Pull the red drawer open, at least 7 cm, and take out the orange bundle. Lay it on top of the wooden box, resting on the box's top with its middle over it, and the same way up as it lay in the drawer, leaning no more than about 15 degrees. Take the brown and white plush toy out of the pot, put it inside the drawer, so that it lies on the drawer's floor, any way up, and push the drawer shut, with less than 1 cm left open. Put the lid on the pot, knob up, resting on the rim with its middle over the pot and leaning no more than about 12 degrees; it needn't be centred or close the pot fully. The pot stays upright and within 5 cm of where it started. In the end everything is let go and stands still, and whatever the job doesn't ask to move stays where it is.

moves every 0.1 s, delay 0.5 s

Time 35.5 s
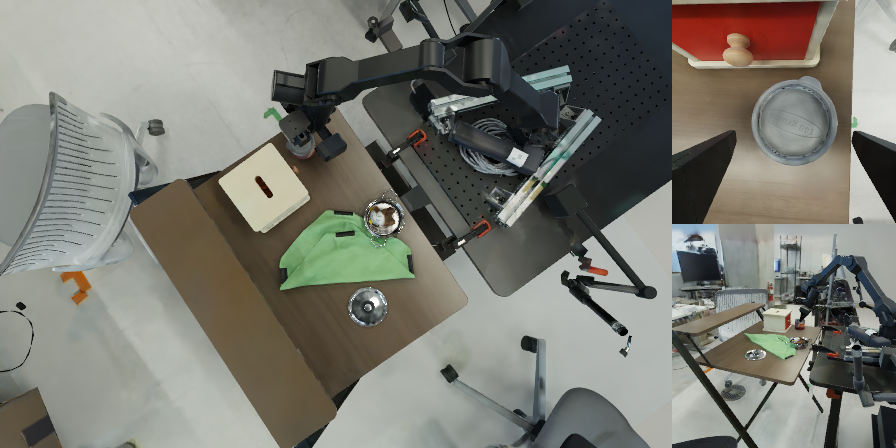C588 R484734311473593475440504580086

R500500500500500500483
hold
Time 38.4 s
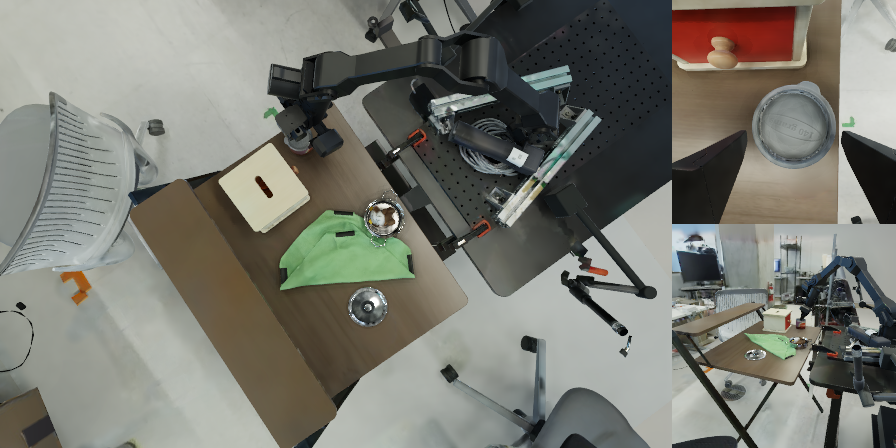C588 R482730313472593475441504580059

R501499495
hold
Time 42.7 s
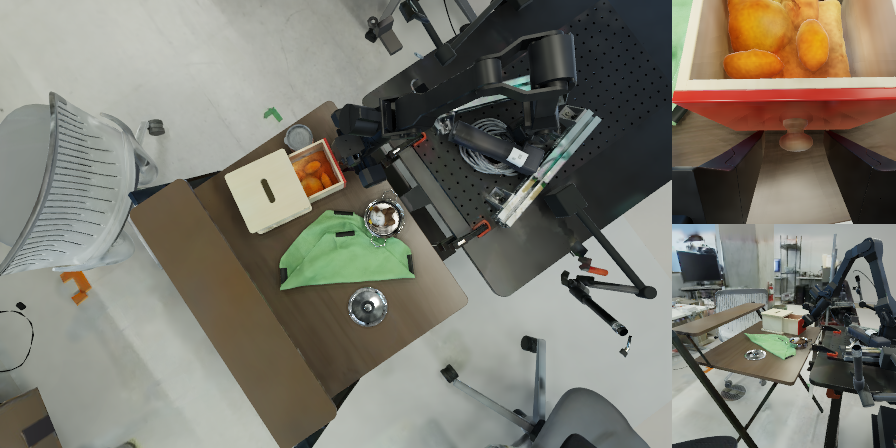C588 R505736298449582474457502590043

R504458502502500497500
R493461497503500495515
R481467491504500492515
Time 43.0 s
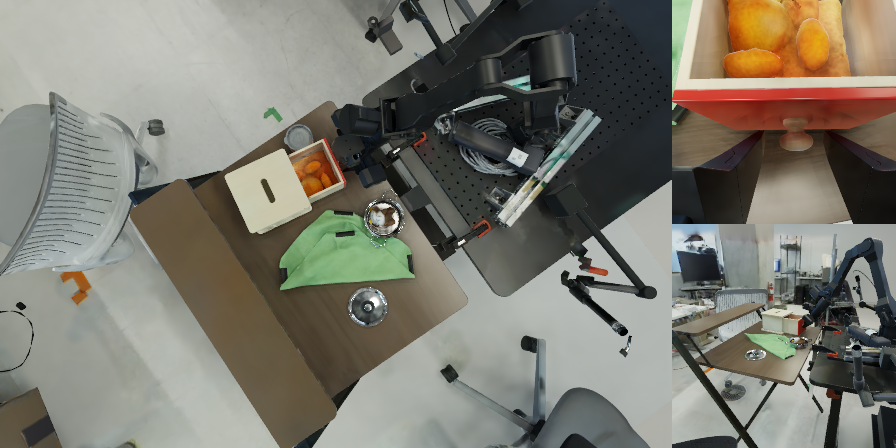C588 R505735298449582474457502590043

R470481486504500491506
R466493484504501491500
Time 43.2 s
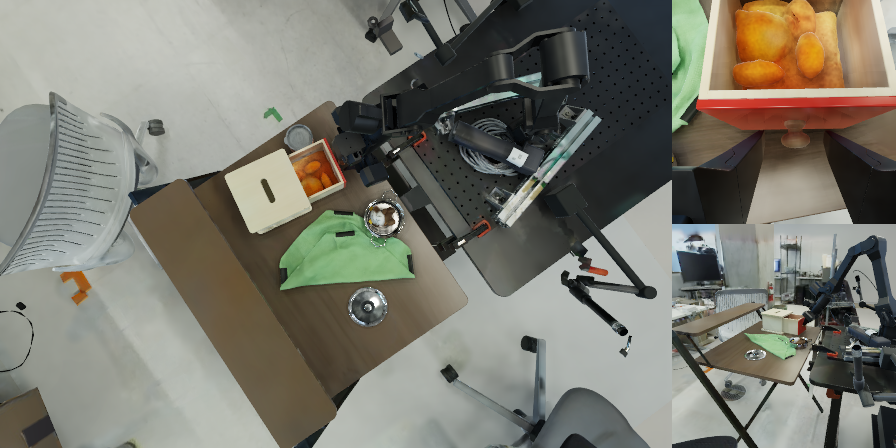C588 R506730298451583474458503590043

R472499487503500493500
R480499490503500495500
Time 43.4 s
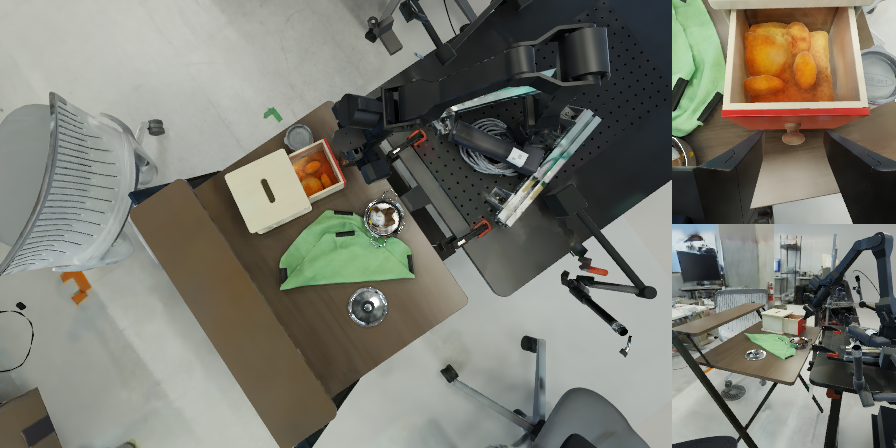C588 R506722298453585476457502590048

R490500496501500497500
R496500498
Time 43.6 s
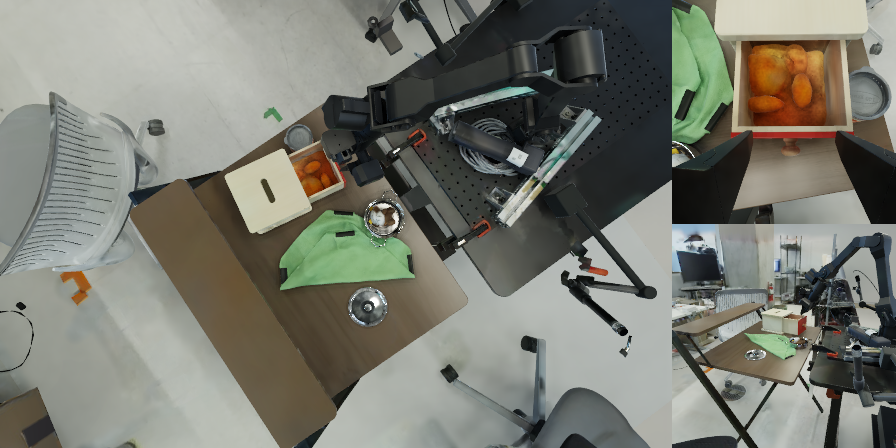C588 R501716296458588478457502590059

hold
hold
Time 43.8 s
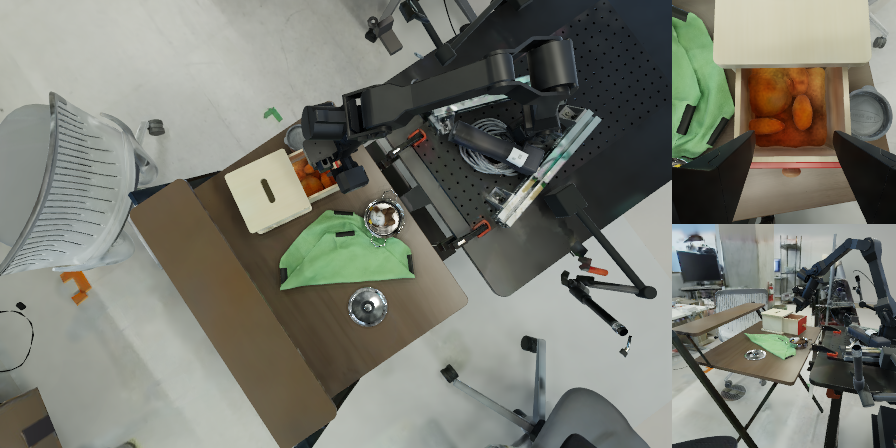C588 R493715292464592481458502591057

hold
hold
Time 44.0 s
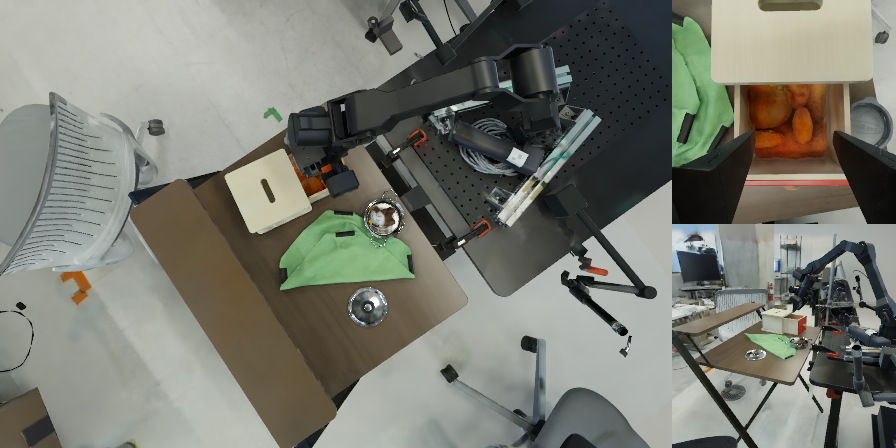C588 R491715292466592482457502590057

hold
hold
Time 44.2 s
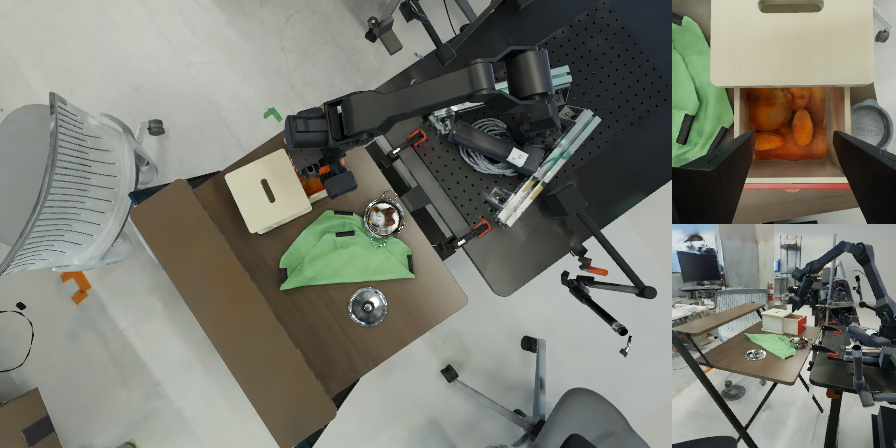C588 R491716291467593482458502590057

R497513498
R493525496501500499500
R494534496
R496534498
R498527499
R499520500
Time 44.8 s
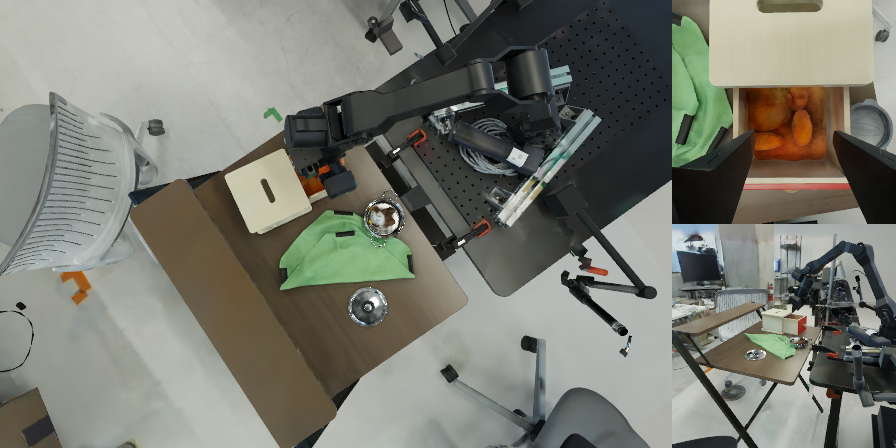C588 R490717291466592482457502590057

R500515500
R500514500
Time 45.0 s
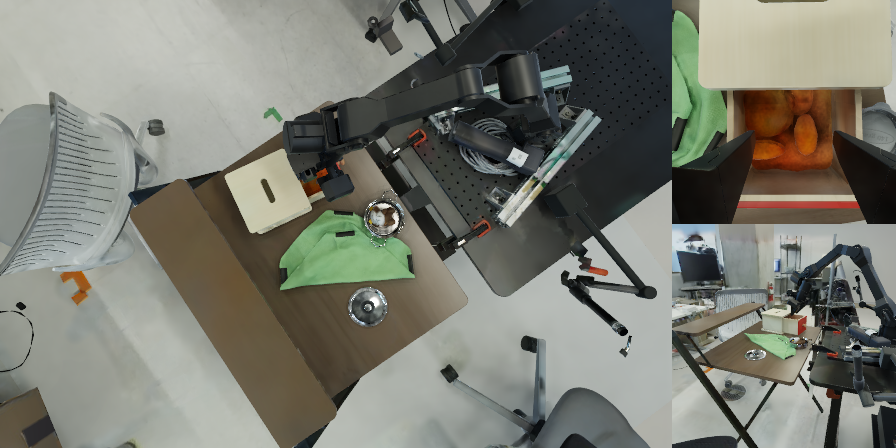C588 R489722290468593482457502590057

R501509501500500499471
R500503500500500500471
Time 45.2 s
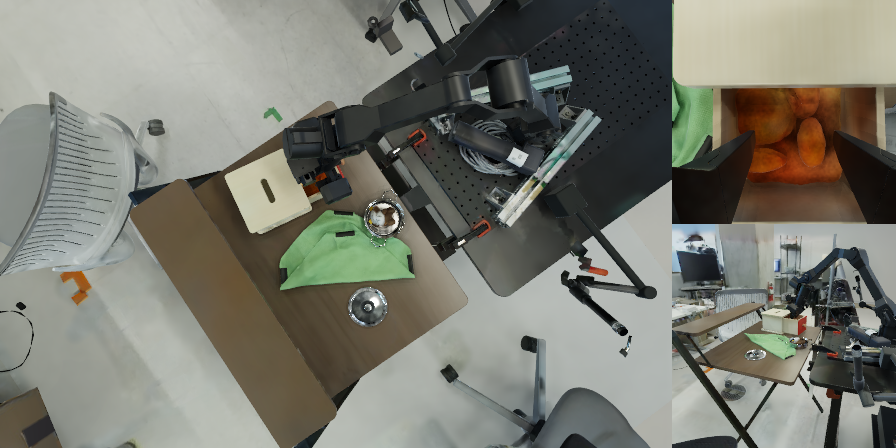C588 R489729290468593483457502590057

R500501500500500500484
R501501500500500499493
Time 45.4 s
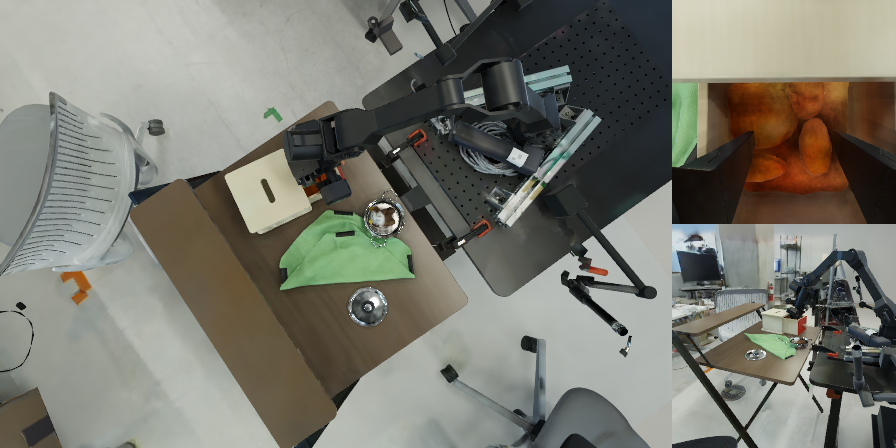C588 R488733290468593482457502590057

R500500501500500500493
R501500500501500500493
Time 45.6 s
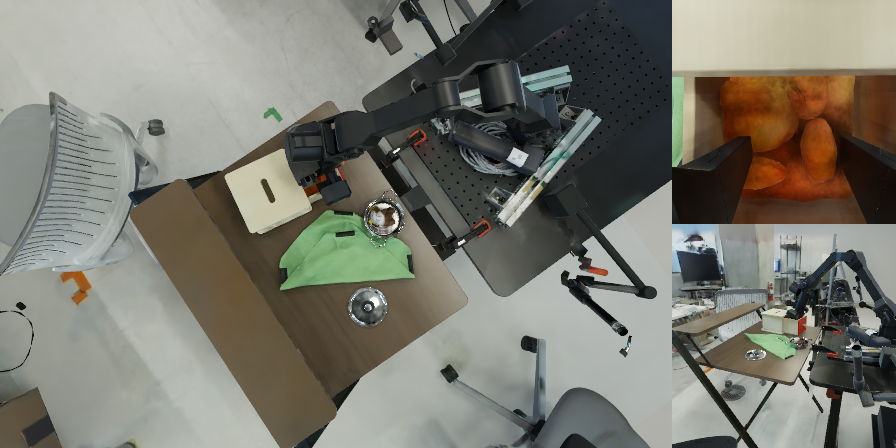C588 R488734290468593483457502590051

hold
hold
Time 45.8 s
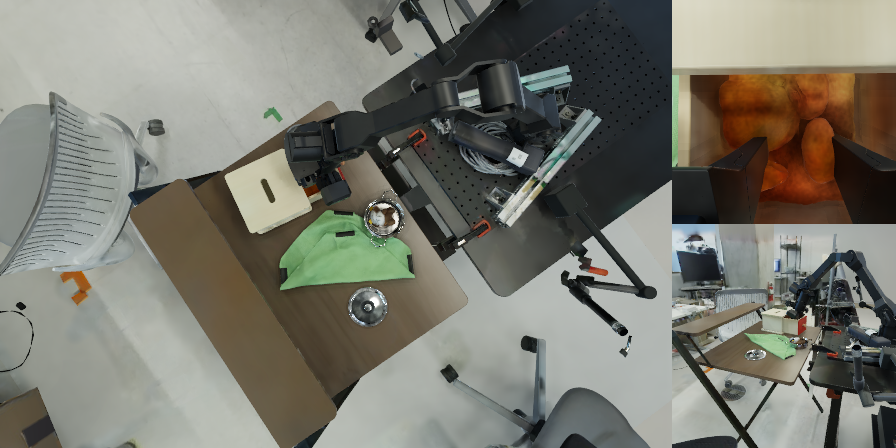C588 R488735290468593483457502590036

hold
hold
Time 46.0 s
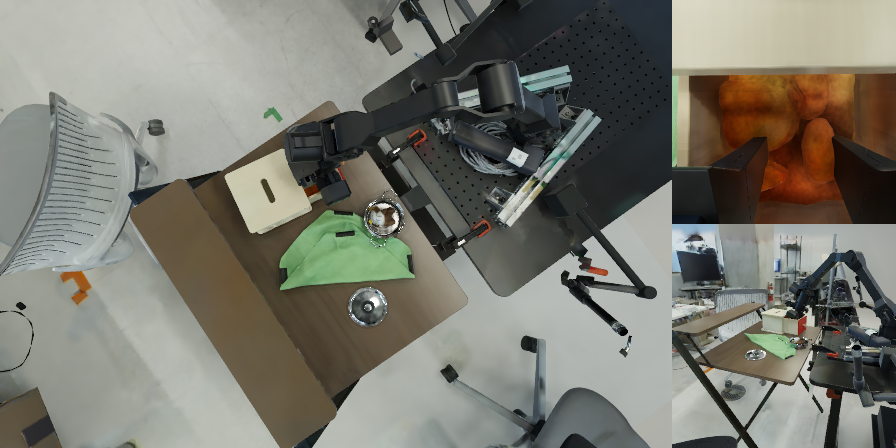C588 R488735290468593483457502590036

R499491500502500494490
R499482500505500489490
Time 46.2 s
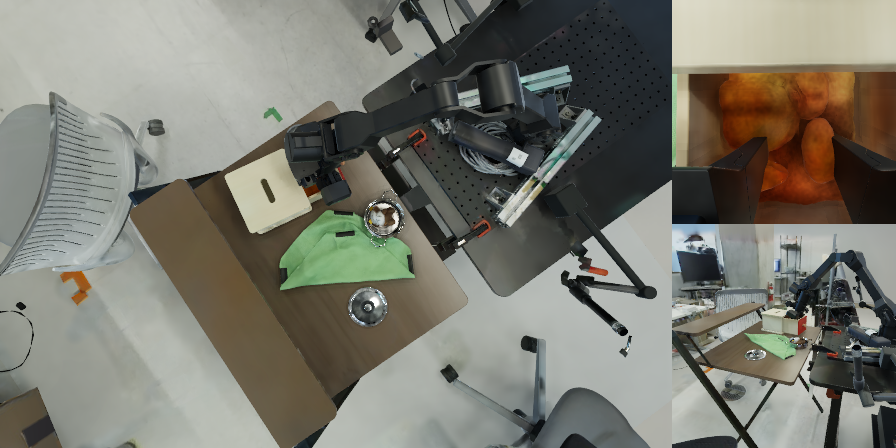C588 R489735290468593483457502590036

R498472499506500488490
R499470499506500488490
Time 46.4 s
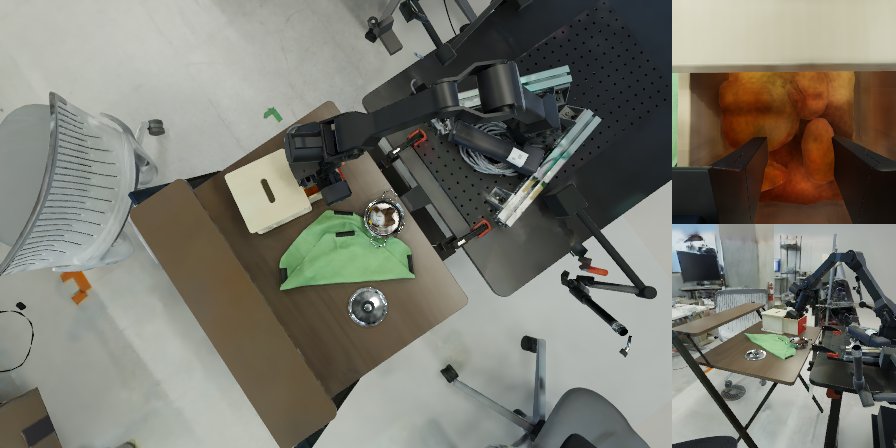C588 R489735290468593483457502590036

R500466500505500489490
R502465501505500490490
R507463503502500496490
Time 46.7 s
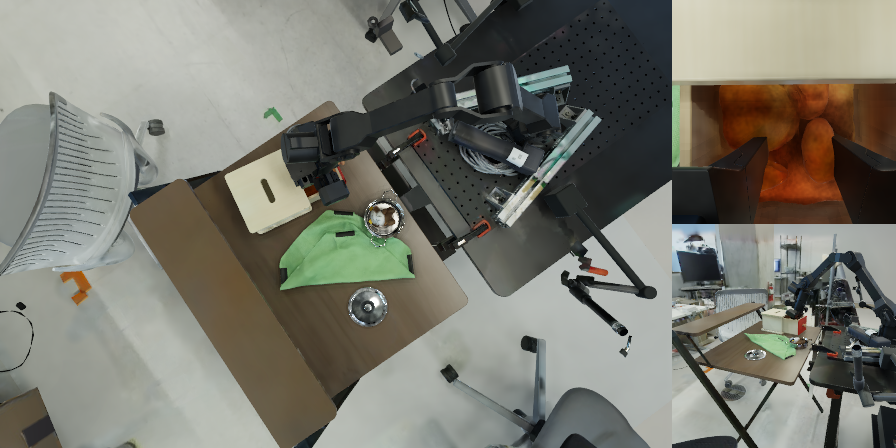C588 R488733290473595485457502590036

R512462505
R497464498495500510490
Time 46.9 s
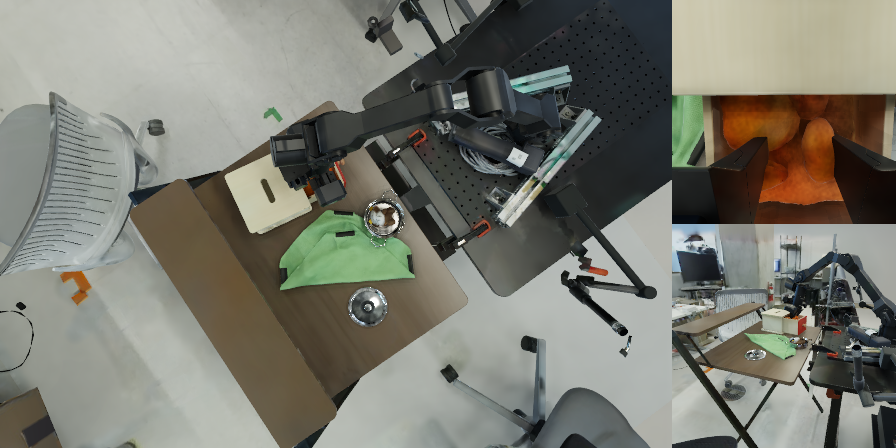C588 R488727290481598489457502590036

R482468493492500517490
R464484484490500521490
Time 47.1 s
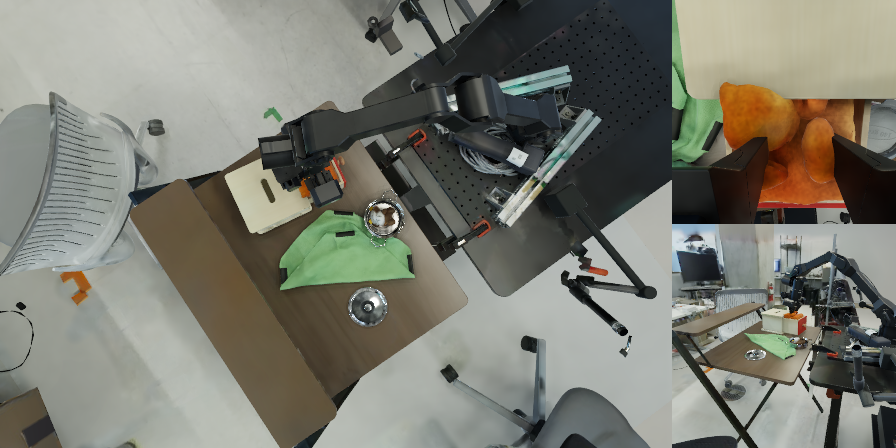C588 R488720290489599492457502590036

R454496478490500521490
R457503478491500518490
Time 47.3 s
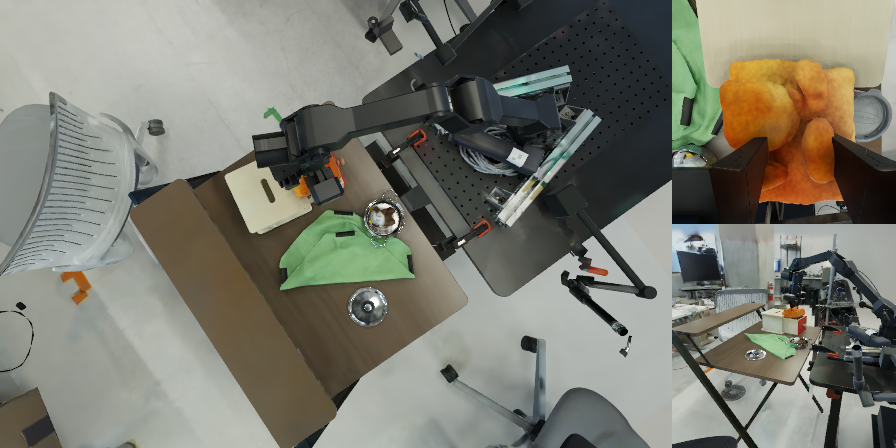C588 R489711291490599493458502591036

R463504481492500516490
R474505488496500510490
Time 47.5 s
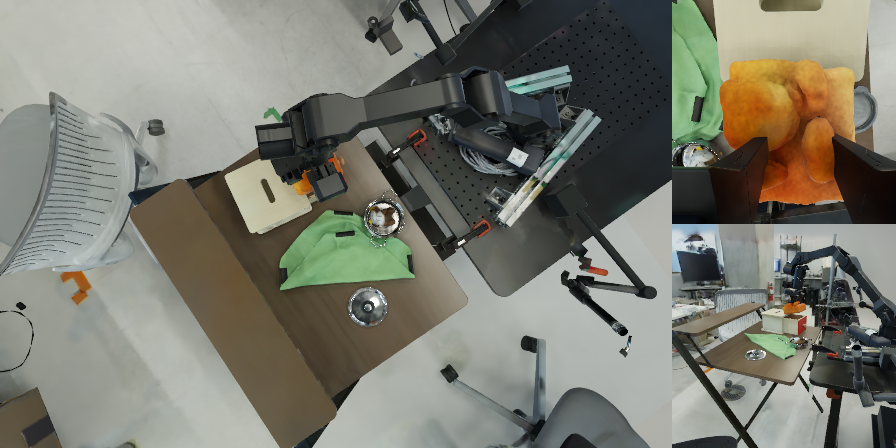C588 R488706290484598490458502591036

R482507492498500504490
R487508494
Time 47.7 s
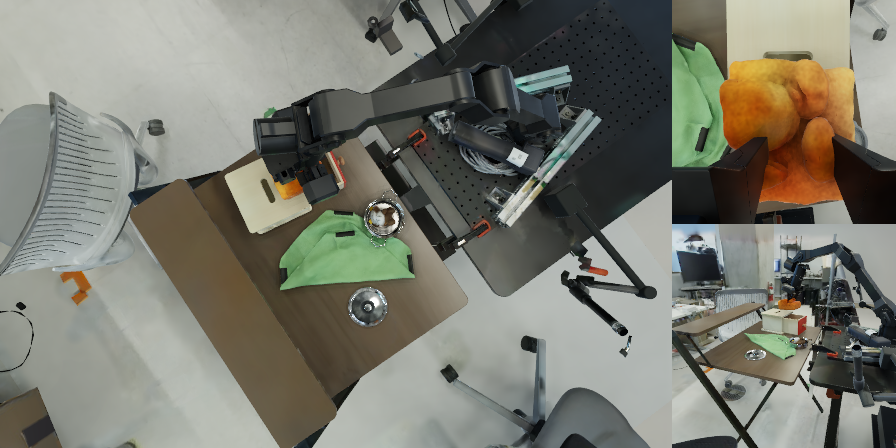C588 R480703287469594484457502590036

R490510494
R494506497500500501527
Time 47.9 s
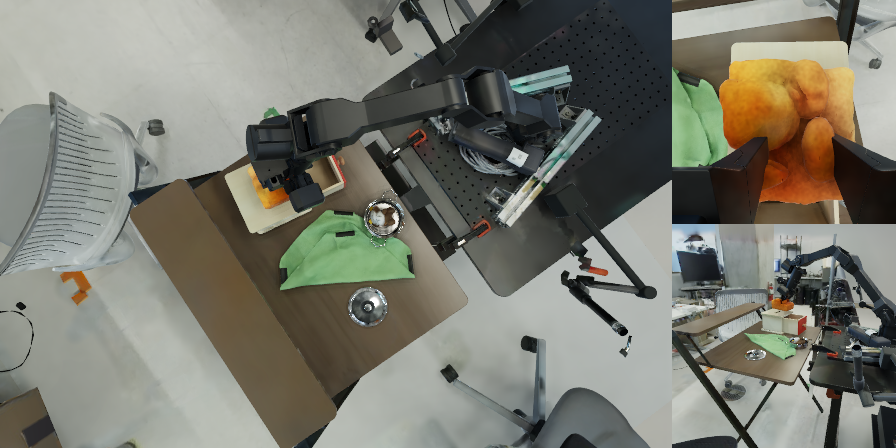C588 R472705282458588478457502590036

R498501499500500501527
R500501499500500500519
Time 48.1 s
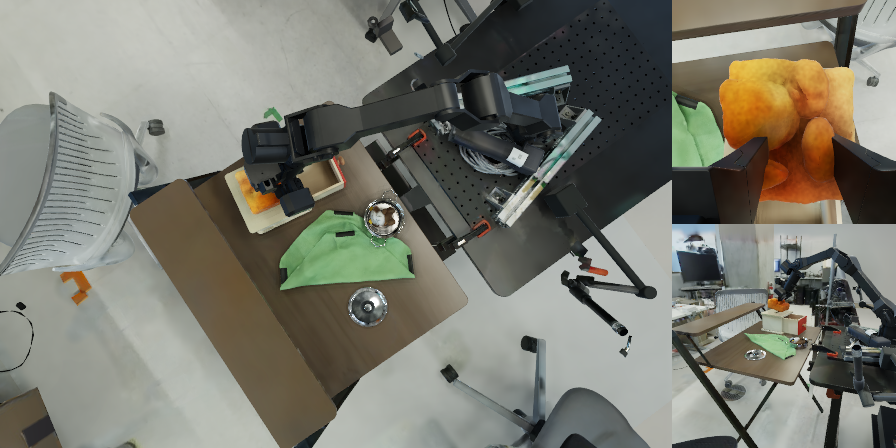C588 R466706280453585476457502590036

hold
hold
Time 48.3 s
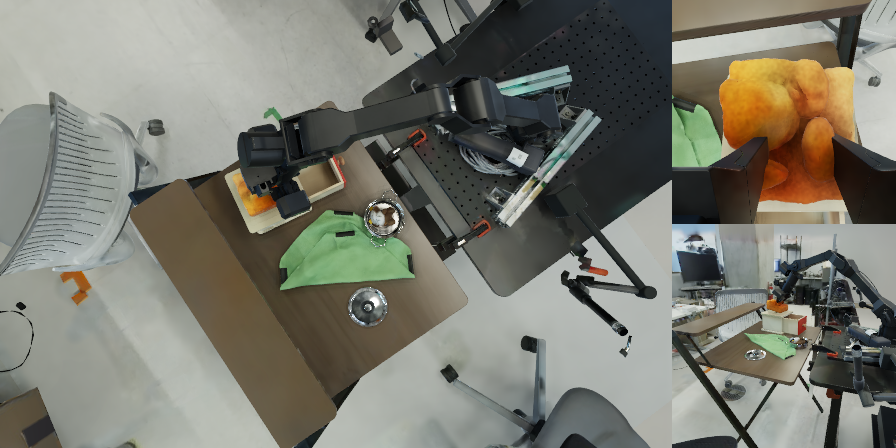C588 R464708279453585476457502590036

hold
hold
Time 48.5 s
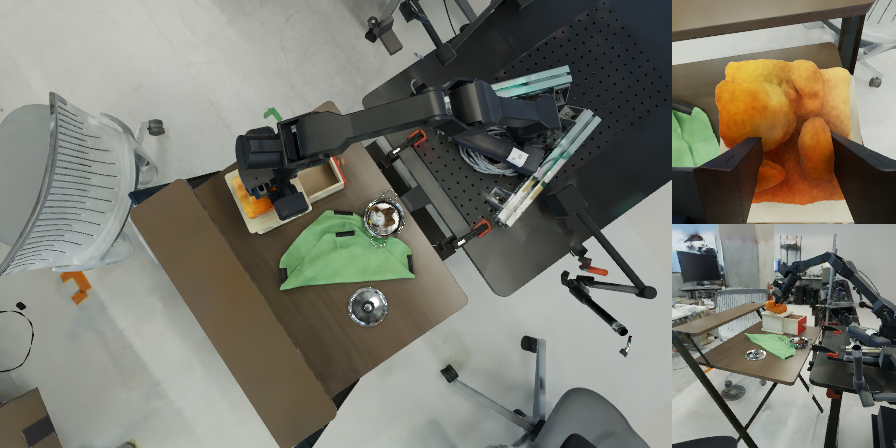C588 R463709279452584476457502590054

R508489503501500499500
R515478507501500497500
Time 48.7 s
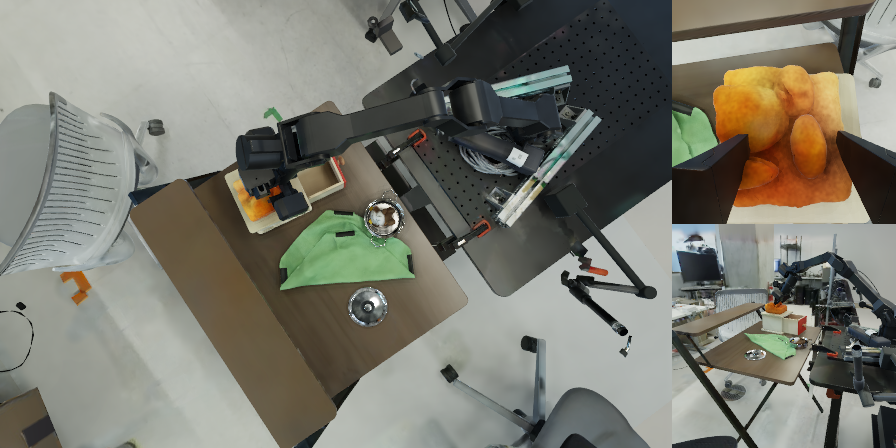C588 R463709279452584475457502590061

R528481502502503494489
R538490495503507492489
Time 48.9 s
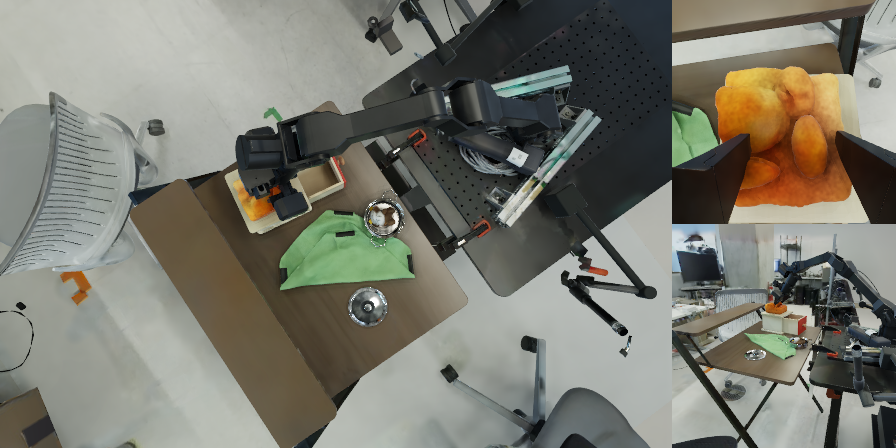C588 R463709279452584475457502590061

R550506485504510489500
R557515480504512488505
R560520479505514487500
